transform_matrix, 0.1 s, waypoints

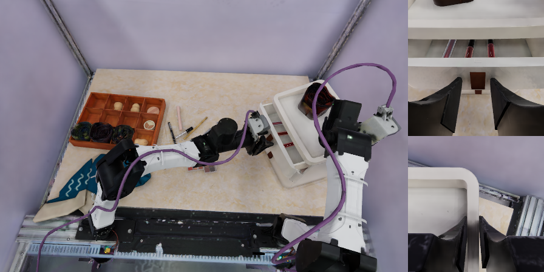R 222 -468 264, 25 -78 -58, -95 -31 1, 15. L 287 -246 207, 32 -94 -9, -95 -32 -1, 40. Camera -107 -40 894, 50 1 -87, 4 -100 1
right matrix: 0.188 -0.949 0.253 0.222 -0.548 -0.315 -0.775 -0.468 0.815 0.007 -0.579 0.264; gripper: 0.015
left matrix: 0.022 -0.948 0.316 0.287 -0.091 -0.317 -0.944 -0.246 0.996 -0.008 -0.093 0.207; gripper: 0.040

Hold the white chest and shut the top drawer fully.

right matrix: 0.184 -0.949 0.257 0.221 -0.546 -0.316 -0.776 -0.467 0.817 0.002 -0.576 0.264; gripper: 0.000
left matrix: 0.036 -0.947 0.318 0.294 -0.092 -0.320 -0.943 -0.280 0.995 0.005 -0.098 0.197
